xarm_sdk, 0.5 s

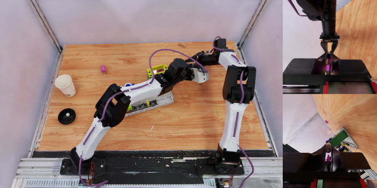R 504 -187 119, 28 85 -44, -62 -19 -77, 15. L 451 -201 164, 63 -72 -31, -59 -17 -79, 9. Camera -179 3 955, 51 4 -86, 1 -100 -4
right.set_servo_cartesian([503.6, -187.3, 118.8, -119.7, 28.2, -33.6])
right.set_gripper_position(153)
left.set_servo_cartesian([451.4, -200.6, 163.7, -111.3, -31.9, -127.2])
left.set_gripper_position(94)

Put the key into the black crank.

right.set_servo_cartesian([484.7, -194.9, 109.4, -120.6, 28.5, -34.2])
right.set_gripper_position(0)
left.set_gripper_position(0)
